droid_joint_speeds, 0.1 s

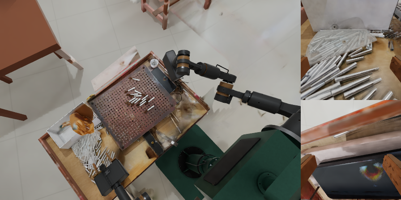R joints 160 -109 55 57 23 -112 -29, 574 -152 70, 20 2 -98, -94 29 -19, 61. L joints -67 -87 119 -152 33 64 -16, 436 428 76, 93 1 -36, 0 -100 -3, 72. Camera 316 202 1016, 20 -17 -96, -65 -76 0

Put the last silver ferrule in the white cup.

[0.07, 0.04, -0.24, -0.07, 0.23, 0.13, -1.04, 0.22, 0.00, 0.00, 0.00, 0.00, 0.00, 0.00, 0.00, 0.00]
